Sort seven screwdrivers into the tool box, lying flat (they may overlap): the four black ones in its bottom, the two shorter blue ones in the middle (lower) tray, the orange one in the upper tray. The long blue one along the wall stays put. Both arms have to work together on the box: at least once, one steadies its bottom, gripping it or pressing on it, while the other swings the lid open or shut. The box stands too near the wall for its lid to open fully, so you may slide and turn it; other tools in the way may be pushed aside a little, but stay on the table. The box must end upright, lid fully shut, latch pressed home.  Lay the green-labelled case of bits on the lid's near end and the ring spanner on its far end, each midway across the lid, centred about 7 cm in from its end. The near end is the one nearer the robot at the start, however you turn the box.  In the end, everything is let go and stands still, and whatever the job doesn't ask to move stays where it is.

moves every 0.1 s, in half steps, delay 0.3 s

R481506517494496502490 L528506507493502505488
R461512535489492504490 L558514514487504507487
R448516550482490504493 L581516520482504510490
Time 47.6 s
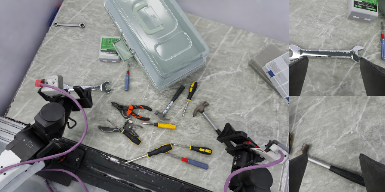C577 R587664259541534584583523450089 L442667295505542591598481504089

R462490548492496503500 L567492527494500502500
R469466557503500501490 L568472537502494495487
R469460562505502502490 L572468540504492494487
R457470570499498503493 L589474543497494499491
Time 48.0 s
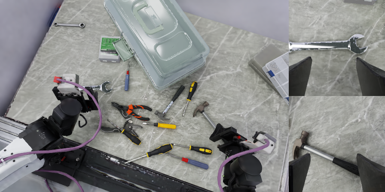C577 R580672261534547581586518453079 L449674294505556583600491499077

R466472559 L571484534
R466480554497500503491 L566492530496496499487
R464478555497500503490 L565488528496496499487
R452482568493498505493 L583492532491498505491
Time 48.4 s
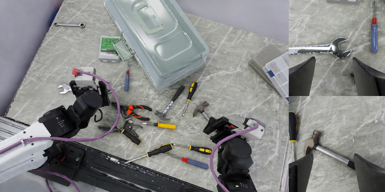C577 R573673268530553580588517456070 L461674297504560580600494499064

R462484554 L563496522493498505500
R459490553493498505490 L555500517492498507487
R457490553491498503490 L545502514490498508487
R448490563489496504493 L555502517490498508490
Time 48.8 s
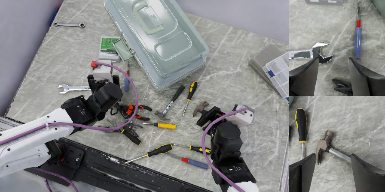C577 R567674275526559577589516458060 L472675301504565576600496498052

R459488551492496503500 L542502511492500507500
R465490538495496504490 L522500503493500505500
R468490530495498504490 L511496500
R464490536495496504493 L511494502
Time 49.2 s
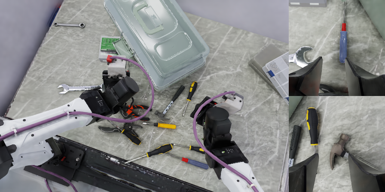C577 R560676282522564573590515460051 L481677304502569573600500498039

R464488536495496504500 L514496504
R469486532498496505500 L514496504498500501500
R473486526 L513494502
R475486526499496504500 L514492504
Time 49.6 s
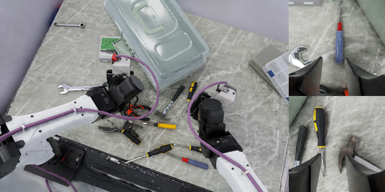C577 R556678285520568570591513461041 L483678304501570571600501498039

R473486526 L514492504498500501500
R474484528499496503500 L514494504
R475484526 L511494502
R480482522 L509494501
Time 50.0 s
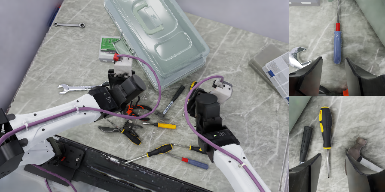C577 R554679287519571568591513461041 L484678304500571571600502497039

R484482516 L506494500
R488482515 L507494502
R489480517 L507492502
R489480517 L507494502
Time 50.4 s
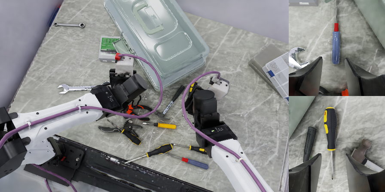C577 R552679288517572567592513462041 L484678304500571570600503497039

R489480517 L504496501
R493488509
R499498503
hold
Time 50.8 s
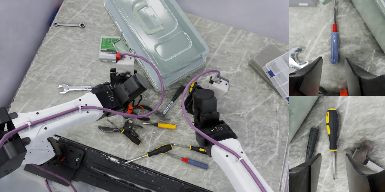C577 R551678290517571568592514463041 L485677305500571570600502497039

R504504499
hold
hold
hold
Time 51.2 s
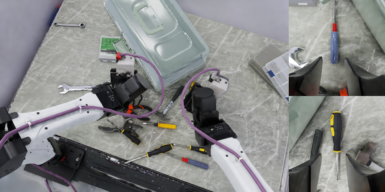C577 R550677290516571569592514463041 L485677305500571570600502497039

R505518507 L499518509
R507534513500498500500 L498534513500502500500
R509544518 L500544519500504500500
R507540521503496501500 L500546517500506500500
R507526519505494502500 L495538515
R508520516507494502500 L492532513
R507518513506496500500 L493528511
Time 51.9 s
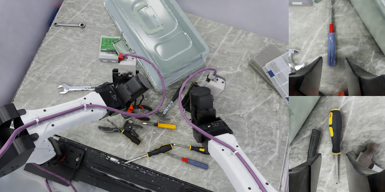C577 R550682291516573567592513463041 L487681306501572570600502497039

R507522508 L491528510
R508528504 L488530508
R509528501 L486530509
R511526502 L486528509
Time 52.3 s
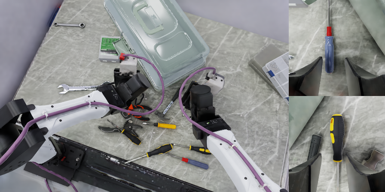C577 R550684294515571568592515464041 L487684307502572570600501496039

R510522499 L487524507
R509516497 L487518505
R509512495 L488514502
R508512493 L485512501
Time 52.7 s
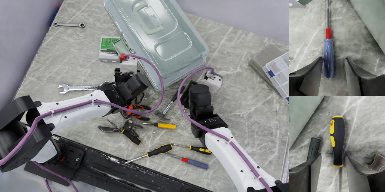C577 R550687296515571569592515464041 L487687308502572570600501496039

R508512493 L485512501
R509512490 L484512502
R508512493 L485510501
R505506496 L492506501
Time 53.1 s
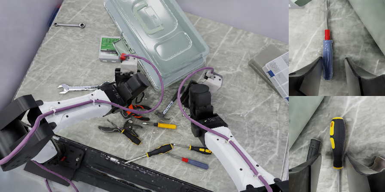C577 R550687296515571569592515465041 L488688309503571570600501495039

L493506498
L494506496
L494506494
L494506494
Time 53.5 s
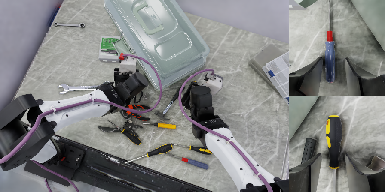C577 R551689295515571569593514465041 L487688309503571570600501495039

R502500499500500500460 L494506494499500503461
R502500499500500500460 L494506494499500503461
R502500499500500500473 L492506494497500503475
R500500500500500500483 L492506494497500503484
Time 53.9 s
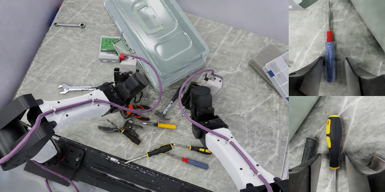C577 R551689295514571569593514466034 L487688309503571571600501495033

R499500498498500501483 L492506494497500503484
R500500500500500500483 L492506494497500503484
L492506494
L492506494
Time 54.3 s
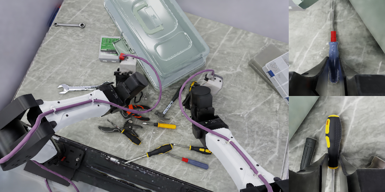C577 R551689295514571569593515466018 L487688310503570571600500495017

R495466479498502501490 L484468474
R489430457498504501490 L477430453497502503490
R489430445497516499490 L456424435497506503490
R491434446499526498490 L449422435501510497490
R493460450501534496490 L447438434502512495490
R503490442494540494490 L441462436501514497490
R509494442495544493490 L444472437501516497490
R512486443497546492490 L444476439503518497490
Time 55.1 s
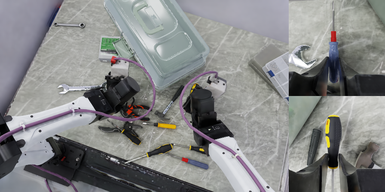C577 R550680290517571568591515462018 L479680301503572569600503492017

R513480457502536493490 L469476460503514497490
R515478459504538492490 L471482459503516497490
R515476459504538492490 L468492456503516497490
R511474452504542492490 L450502443501518497490
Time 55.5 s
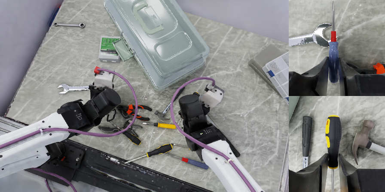C577 R548682282528574561585511448018 L467678291507572569599503487017

R509472465506534492490 L466494457503514497490
R511466464506536492490 L470500462503514497490
R510462467507538491490 L467516461501514497490
R509462461507540489490 L457530451500516500490
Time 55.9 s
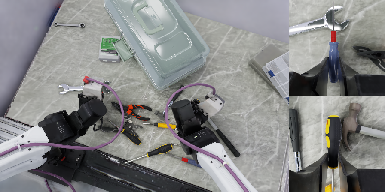C577 R549684275537575554577508436018 L459678284512572568598503481017

R511466447504548488490 L470538464499512498490
R512470438504554486490 L491542482501510497490
R514480438501558485490 L504540494501506497490
R516494437500556481490 L513530502502504495490
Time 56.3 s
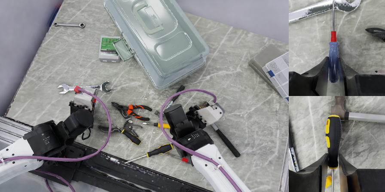C577 R548683270545575548566507426018 L451682277516572568597502475017

R521494452500544481490 L522504509507504491490
R523496469502528482490 L516504503502504495490
R522496484505516485490 L510504499
R517498494506508487490 L508504497
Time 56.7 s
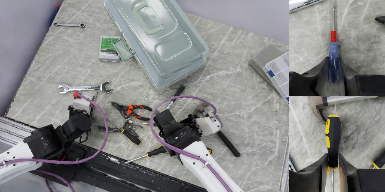C577 R547684262556576534547505412018 L450688276517572568596502473017

R516504492504504486490 L507504495
R516508492503502484490 L507504495
R516510490503500484490 L507504495
R516508490503498484490 L507504495
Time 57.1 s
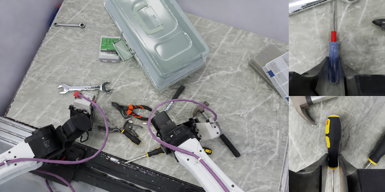C577 R547686260559575529538505408018 L450688276518571568596502473017

R514508493504498486490 L507504495
R514506493502498487490 L507504495
R514504491500500487490 L507504495
R513504489498500488490 L507504495
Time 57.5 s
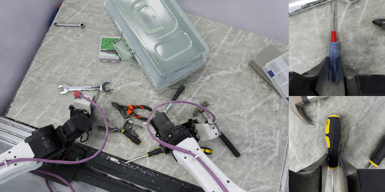C577 R548688259560574529538505408018 L450688276518571568596502473017

R512504487496500489490 L507504495
R511502488497500491490 L507504495
R511502488497500491490 L507504495
R510502486497500492490 L507504495
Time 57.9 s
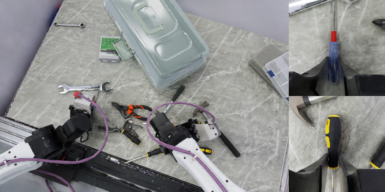C577 R548688260561573530538506408018 L450688276518571568596502473017

R510502486495500493490 L507504495
R510502486496500495490 L507504495
R509500488494500496490 L507504495
R509502488494498496490 L507504495
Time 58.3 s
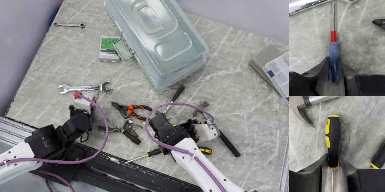C577 R548689260563571531538507408018 L450688276518571568596502473017

R509502488494498496490 L507504495
R507502489494498496490 L507504495
R507502489494498496516 L507504495499502498515
R507502489494500496516 L507504495499502498515
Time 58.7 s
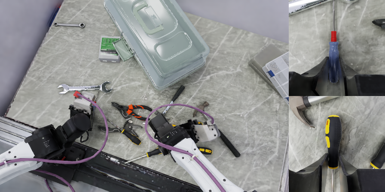C577 R548689260563571531538507408018 L450688276518571568596502473017

R506502492495500498515 L507504495499502498514
R496496501 L509504495
R494496506 L507504495
R492496507 L506504494
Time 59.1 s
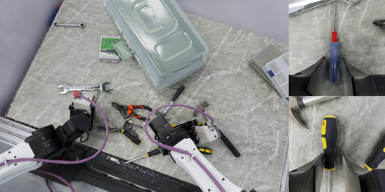C577 R550689258565570530538503408032 L450688277518570569596502473029

R493496509 L504504494
R493450511 L506460498
R496402514 L505414502
R501390532512488511505 L514408516497496484500
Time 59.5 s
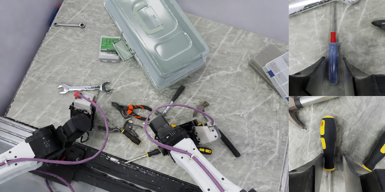C577 R550689257565570529538502408032 L451688277518570569596502473030

R505392549525476517505 L523412536501488468500
R516416556530464519509 L525444546502482457500
R520440563532460518505 L529460551500484453500
R517452572533456520508 L547456562506486445506
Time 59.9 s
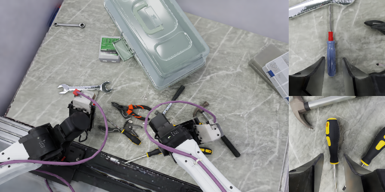C577 R550681258563571531541504409035 L452681277520571567596499472030

R507448585538452523505 L556454567509486442506
R501442593542450523509 L559454570510486439506
R496434597545448524506 L560448572512484437500
R495428599547448526509 L560442579513482436500
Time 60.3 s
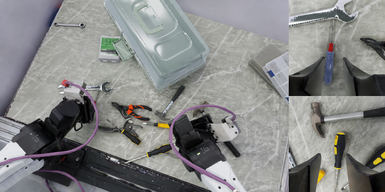C577 R555673263551572546553515417044 L453679282525570567597481484033

R495424599549448525505 L558436581515480435500
R494420598551446524508 L559432583517480435500
R492414596553444524505 L555430584519480434500
R492408596555444525509 L553426585519478434506
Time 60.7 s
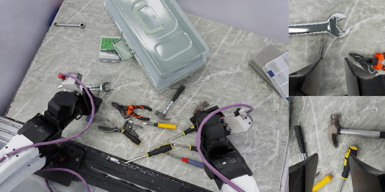C577 R559670271533571562565531430054 L457680289533566568592460494037

R493404594557444524505 L552422588521478433506
R494406591559444524508 L551416590523476433506
R493408589557444522505 L548414589523476433500
R493402589559444522509 L545414590523476433500
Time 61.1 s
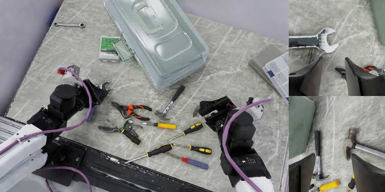C577 R562664280511565576571548449064 L463680296539560570580441506040

R496388591562444520506 L545410590525476432500
R500370596568444518509 L541408592525474432500
R498374579563456510505 L533408575525480445500
R500376572563456510500 L532400578527480444500
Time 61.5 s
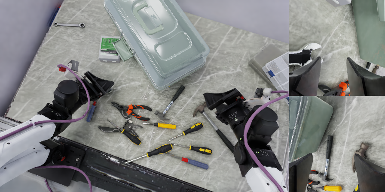C577 R564663288487556582570563467073 L468680305544551574563424515044

R499380568561456510505 L532396580528480448506
R508380576564452513505 L533404582526480446506
R506386578562454514508 L529408575526482455505
R497388571562456512505 L521406567526484461500
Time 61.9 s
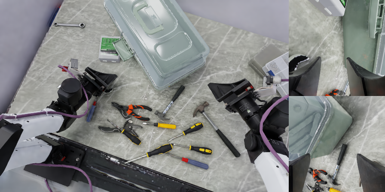C577 R565656296468541586566575489080 L472679310546543578545413521045

R489396553553464507500 L516410556527486469500
R484402544545474501500 L514416546526490476500
R483412536537482497500 L512426540524492483500
R484420538532488495500 L509434537523494486500
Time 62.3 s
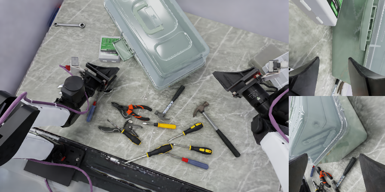C577 R567651307451523584557581511088 L474677316546536581530408524050

R481432536530492496500 L508436535521494488500
R480442533526492495500 L508436535521494488500
R483444531526494495500 L506444530518496490500
R489440534526496495500 L504460518513496493500
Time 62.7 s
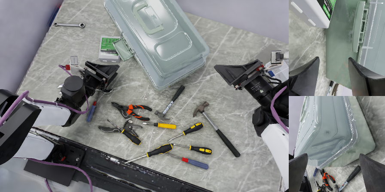C577 R565646311445516582555581520088 L475674317546532583526406522050

R491440535526498495500 L501476508507498495500
R490440533526498495500 L499488503
R495442529523498494500 L500490500
R498444524523500494500 L500494500
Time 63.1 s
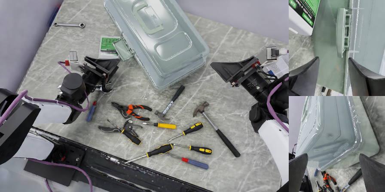C577 R563646313443516581553582522088 L476668321545524586521404516050

R501444521523500494500 L501498497
R500448519523500494500
R500448517523498494500 L501506497
R500448517523498494500 L499508498
